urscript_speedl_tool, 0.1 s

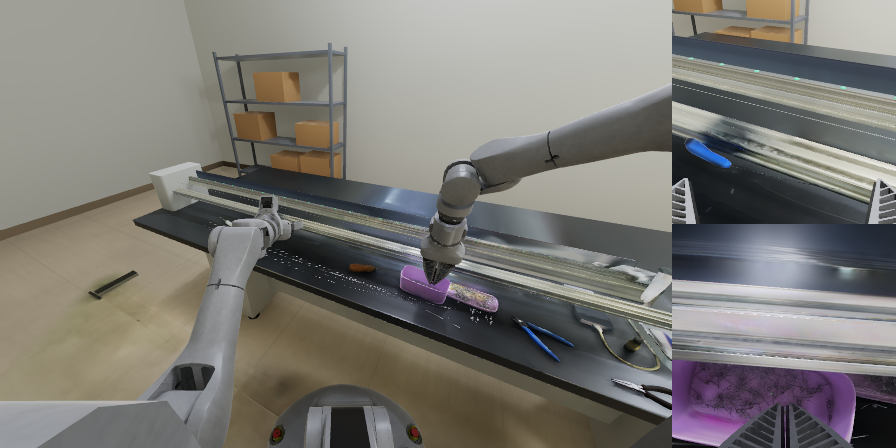R 281 509 546, 7 98 18, 92 0 -38, 2. L -189 434 754, 1 42 91, 100 0 -1, 119. Base. Camera 574, 0 50 87, 100 1 0

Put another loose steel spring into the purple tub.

speedl(in_tool([0.002, -0.015, 0.044, 0.00, 0.00, 0.00]), a=5) # right
rq_move(255) # right
speedl(in_tool([0.000, 0.000, 0.000, 0.00, 0.00, 0.00]), a=5) # left
rq_move(3) # left
set_base([0.000, 0.000, 0.00])
